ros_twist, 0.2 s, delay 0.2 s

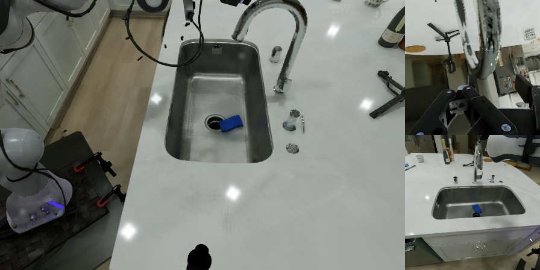R 818 -75 400, 81 -40 -43, 51 84 19, 59. Camera 242 -605 744, 36 46 -81, 79 -61 0

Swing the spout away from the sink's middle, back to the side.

twist: {linear: {x: 0.081, y: -0.048, z: -0.047}, angular: {x: 0.00, y: 0.00, z: -0.02}}
gripper: {position: 0.058}
